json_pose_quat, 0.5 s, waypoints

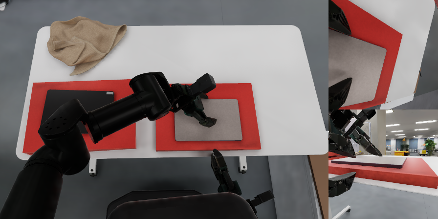R 268 -181 37, 95 23 -22, -21 -6 -98, 37. L 436 -201 27, 4 -72 -70, -97 -20 16, 96. Camera 147 15 884, 33 -3 -95, -3 -100 2
{"right": {"position": [0.268, -0.181, 0.037], "rotation": [0.489, -0.617, 0.480, -0.387], "gripper": 0.037}, "left": {"position": [0.436, -0.201, 0.027], "rotation": [0.298, 0.735, -0.556, 0.250], "gripper": 0.096}}

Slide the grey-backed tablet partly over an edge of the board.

{"right": {"rotation": [0.490, -0.617, 0.480, -0.387], "gripper": 0.038}, "left": {"position": [0.378, -0.201, 0.023], "rotation": [0.303, 0.730, -0.564, 0.240], "gripper": 0.095}}
